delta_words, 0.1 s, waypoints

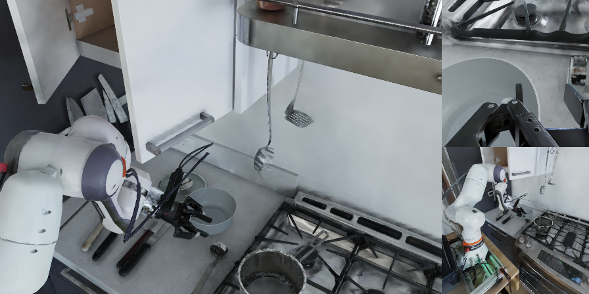R -45 981 897, 88 48 -8, -20 21 -96, 50. Camera 1048, 0 60 80, 100 0 0

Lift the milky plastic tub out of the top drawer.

R right 2 down 10 away 9 tipaway 1 tipleft 1 open 1
